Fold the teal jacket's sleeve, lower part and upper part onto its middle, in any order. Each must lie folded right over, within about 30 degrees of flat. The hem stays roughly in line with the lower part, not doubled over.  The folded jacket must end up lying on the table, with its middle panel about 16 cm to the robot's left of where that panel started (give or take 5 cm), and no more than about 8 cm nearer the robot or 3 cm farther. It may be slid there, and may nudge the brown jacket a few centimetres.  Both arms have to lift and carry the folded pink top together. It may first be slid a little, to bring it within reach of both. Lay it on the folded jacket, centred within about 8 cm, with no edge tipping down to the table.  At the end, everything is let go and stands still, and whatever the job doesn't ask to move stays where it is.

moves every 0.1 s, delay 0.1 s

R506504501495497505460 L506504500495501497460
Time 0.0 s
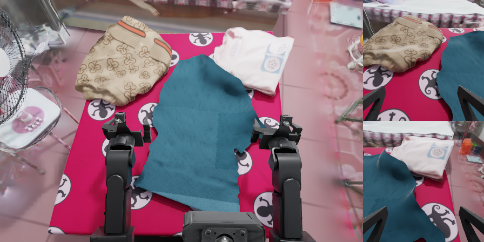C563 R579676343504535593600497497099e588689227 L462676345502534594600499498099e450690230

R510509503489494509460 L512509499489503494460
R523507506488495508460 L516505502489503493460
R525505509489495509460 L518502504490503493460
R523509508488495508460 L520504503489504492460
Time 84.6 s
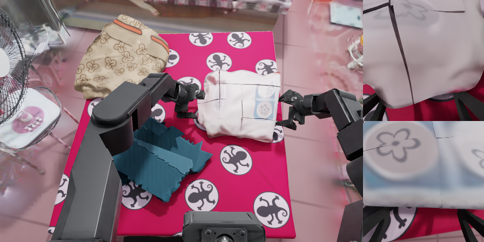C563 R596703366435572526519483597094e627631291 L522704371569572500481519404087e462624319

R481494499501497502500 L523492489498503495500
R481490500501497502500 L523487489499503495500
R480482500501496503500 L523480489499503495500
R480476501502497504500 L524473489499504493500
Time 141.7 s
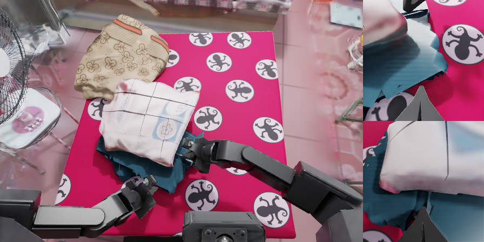C563 R505697318428567517523500597000e612661279 L484700291555570545563501422000e391632270

R503501513500503499500 L500505502
R503500513501503499500 L500505502
R503500513 L500505502
R502499509 L500504502
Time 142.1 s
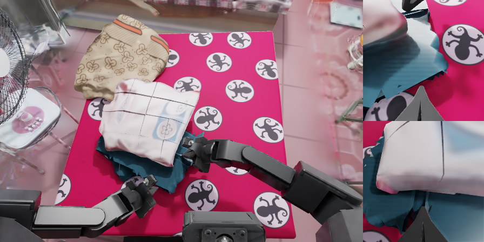C563 R506697319428567518524500597000e611662280 L484700291555571545563501423000e391632270

R501499506 L499503502
R500498504 L499502501
R500498503
R500499502
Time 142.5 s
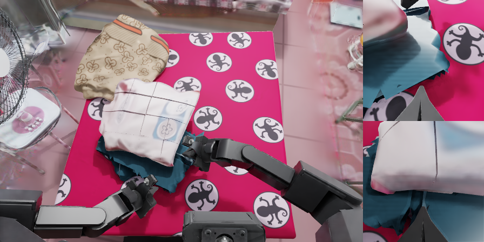C563 R506698320428567519525500597000e611662280 L484701292554571545564501423000e391633270

R500499502
R500499502
R500499502
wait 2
R499503498
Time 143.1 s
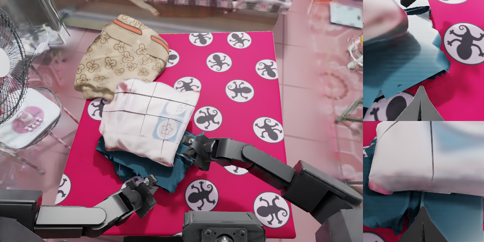C563 R506697320428567519525500597000e611661280 L484701292554571545564501423000e391633270

R499507496
R498509490
R497511484
R494509479
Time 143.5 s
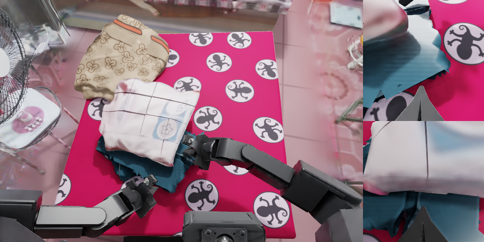C563 R506698322429567522527497596000e611662279 L484701292554571545564501423000e391633270

R492508475497498501500
R491502474498498502500
R491501474498497501500
R491502474497497501500
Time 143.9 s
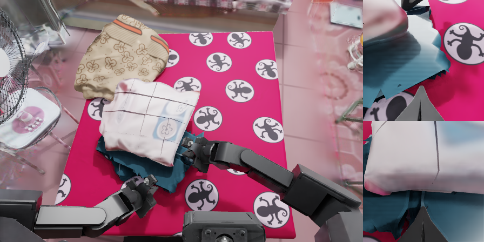C563 R505699320430567524529497596000e611663278 L484701292554571545564501423000e391633270

R491503474497497501500
R491503473498497501500
R491504472497496501500
R491504471497496501500
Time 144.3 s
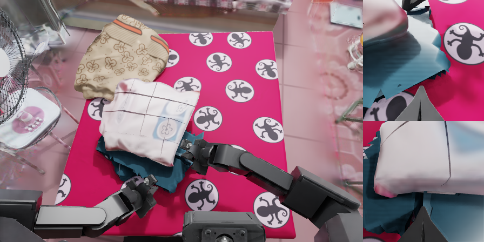C563 R504697318430567525530496595000e610664277 L484701292554571545564501423000e391633270

R492505472497496501500
R492505472497496501500
R494506476496497500500
R495507478497497500500
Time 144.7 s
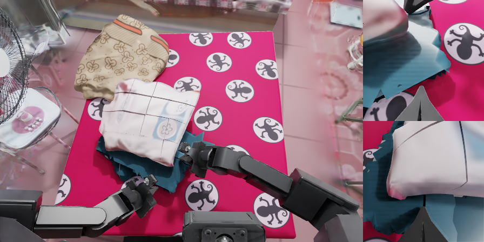C563 R503697316429566524529497596000e610665276 L484701292554571545564501423000e391633270

R495507480497497500500
R496507479497497500500
R495507479497497501500
R495507479497497501500
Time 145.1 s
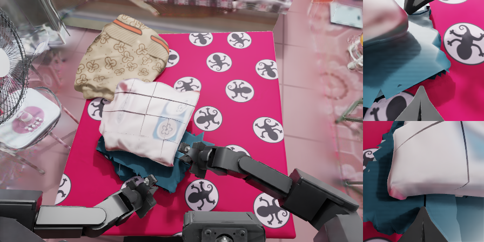C563 R503697315429566524529497596000e610665276 L484701292554571545564501423000e391633270

R497507483497497500500
R500507490498498499500
R501506494
R501506494
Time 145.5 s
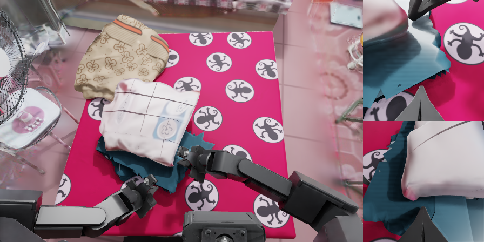C563 R502697312428565522527498596000e610666275 L484701292554571545564501423000e391632270

R501506495
R501505495
R506493496 L493496493
R511480496 L486491485
R519473496 L481486480
R528469500503502501500 L481484478
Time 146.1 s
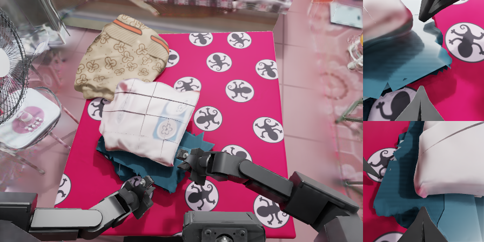C563 R503694306428568516523502597000e613665274 L479699290553570548565503424000e388629267

R533471501503503501540 L484482479498501499540
R532471500503502502540 L483481480498501499540
R531474497503502501540 L484481482498501499540
R528477499503502501540 L485483485498501500540
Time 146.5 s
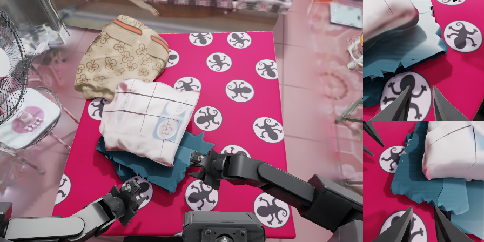C563 R513687303428568517524501597037e621660271 L472693285554570547565502424037e383620260

R521480500502502502540 L491487488499501500540
R518483503503502501540 L493487492500500499540
R516484503503502501526 L495488493500501499525
R516485503502502501512 L494489494499500500511
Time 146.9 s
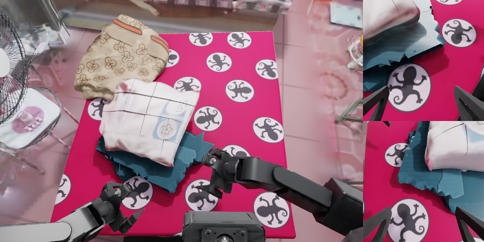C563 R520683300429568517524501597093e628656267 L468689282554571546564501423093e380613255

R514486504502502501500 L496490495
R511488506503502501500 L498492495
R510489506503502501500 L498492496
R511489505502502501500 L498493496
